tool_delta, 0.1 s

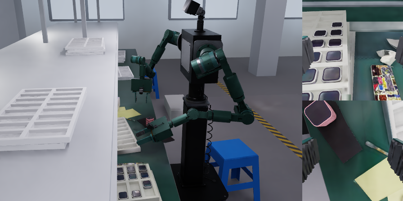R -73 738 2016, -5 99 -10, -100 -4 6, 71. L -60 679 1309, -91 40 -10, -11 -1 99, 80. Camera 920, 0 34 94, 100 0 0

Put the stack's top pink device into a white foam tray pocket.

R529466513505499468499 L500500500500500500500
